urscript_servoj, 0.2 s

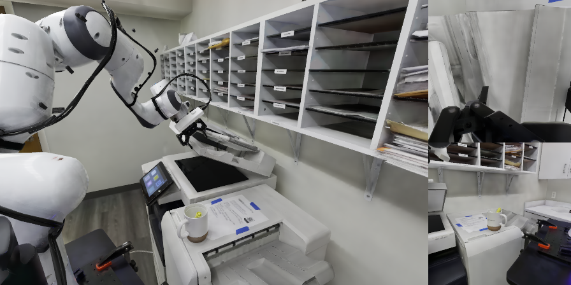R joints 47 28 -26 -106 -26 152 -24, 688 253 256, 49 -20 -85, -79 29 -53, 88. Camera 11 -466 592, 70 64 -32, 68 -74 0
servoj([0.8274, 0.4886, -0.4504, -1.8463, -0.4596, 2.6523, -0.4125])
rq_move(0)

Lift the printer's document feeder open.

servoj([0.7653, 0.4956, -0.4352, -1.7209, -0.4170, 2.5866, -0.5036])
